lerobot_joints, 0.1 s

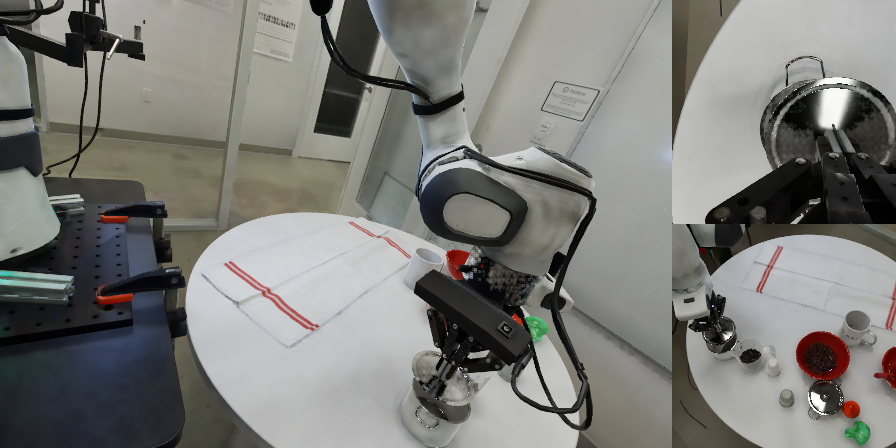R joints -20 49 -12 -100 17 148 -54, 557 -335 118, 1 1 -100, -20 98 1, 2. Camera 132 -523 490, 55 72 -42, 84 -48 26
{"j1.pos": -19.7, "j2.pos": 48.6, "j3.pos": -12.1, "j4.pos": -100.3, "j5.pos": 17.5, "j6.pos": 148.2, "j7.pos": -53.8, "grip.pos": 2}

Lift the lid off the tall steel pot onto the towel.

{"j1.pos": -19.2, "j2.pos": 48.9, "j3.pos": -12.5, "j4.pos": -100.1, "j5.pos": 17.0, "j6.pos": 148.0, "j7.pos": -53.5, "grip.pos": 0}
